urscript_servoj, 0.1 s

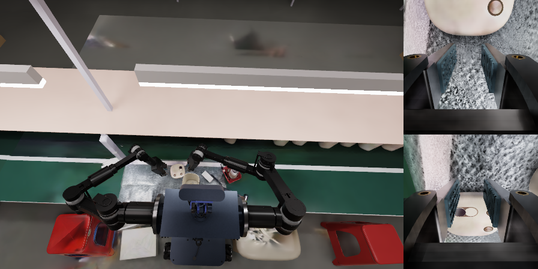R joints -23 105 -51 -100 -66 -38, 377 100 42, -6 30 -95, -98 -20 0, 28. L joints 22 22 -109 95 -62 -141, 341 262 45, 5 -25 -97, -98 -20 0, 29. Camera -90 9 1422, 48 0 -88, 3 -100 2
servoj([-0.3950, 1.8257, -0.8893, -1.7432, -1.1571, -0.6573]) # right
rq_move(170) # right
servoj([0.3814, 0.3783, -1.8993, 1.6526, -1.0753, -2.4540]) # left
rq_move(168) # left

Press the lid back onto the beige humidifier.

servoj([-0.4113, 1.8441, -0.8611, -1.7517, -1.1501, -0.6668]) # right
rq_move(164) # right
servoj([0.3990, 0.4089, -1.8812, 1.6770, -1.0668, -2.4700]) # left
rq_move(165) # left
